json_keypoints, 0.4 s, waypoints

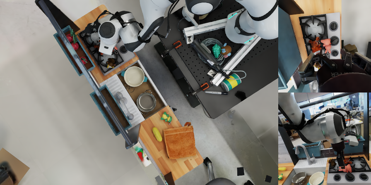R 572 -327 98, -2 -9 -100, -100 10 1, 77. Camera 627 10 1473, -2 -1 -100, -84 55 1
{"arm": {"points": [573.6, -315.9, 217.5, 620.1, -331.4, 97.6, 523.1, -321.7, 98.4]}}

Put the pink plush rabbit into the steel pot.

{"arm": {"points": [582.2, -315.5, 165.5, 612.6, -328.3, 45.9, 549.7, -324.2, 46.1]}}
